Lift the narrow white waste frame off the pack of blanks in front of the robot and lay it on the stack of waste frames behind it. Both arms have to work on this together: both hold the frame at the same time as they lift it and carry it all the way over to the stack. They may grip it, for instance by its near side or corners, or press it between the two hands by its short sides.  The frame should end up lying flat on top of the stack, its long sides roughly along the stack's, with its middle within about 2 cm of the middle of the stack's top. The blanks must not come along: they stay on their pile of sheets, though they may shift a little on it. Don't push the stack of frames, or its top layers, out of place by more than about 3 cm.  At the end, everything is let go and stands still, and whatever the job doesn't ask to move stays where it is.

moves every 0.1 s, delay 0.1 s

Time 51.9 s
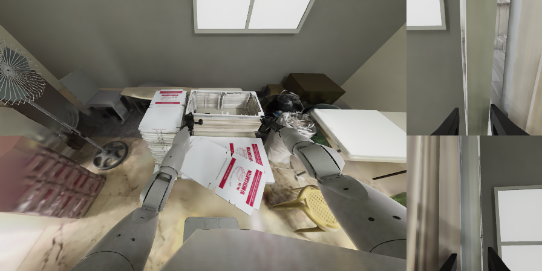C555 R615666413444508583500400510026e600606287 L474666424508515598499599485027e454636265 E500553

R497487497472499503515e550560433 L496496501480500502514
R506493484465498501511e544547443 L496501500479500502510
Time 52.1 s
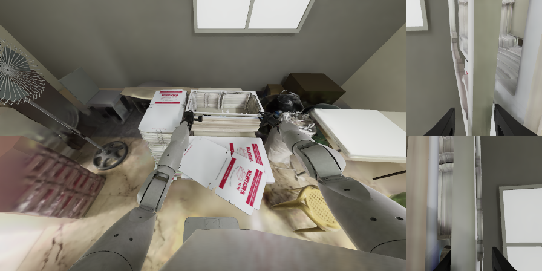C555 R611663419445510583503401514033e601608285 L474663424508528595498596472035e452636266 E500553

R509490470469497499510e545542439 L496501490487499501509
R507489458475496499505e544542433 L497500479495499500505
